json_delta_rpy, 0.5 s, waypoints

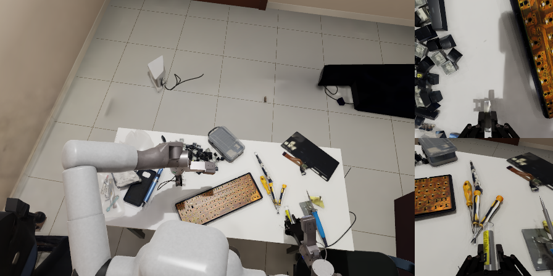R 277 -364 54, 80 23 -55, 28 -96 0, 18. L 394 99 43, 1 1 -100, -99 -13 -1, 9. Camera 1 -36 1215, 46 3 -89, 10 -100 2

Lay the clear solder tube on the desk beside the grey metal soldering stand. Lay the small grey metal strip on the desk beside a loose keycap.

{"right": {"position": {"x": -12.6, "y": -17.4, "z": -21.5}, "rotation": {"roll": -0.3, "pitch": 0.9, "yaw": -0.7}, "grip": 0.09}, "left": {"position": {"x": 6.3, "y": 1.7, "z": -20.7}, "rotation": {"roll": -0.5, "pitch": 0.6, "yaw": 1.6}, "grip": 0.00}}
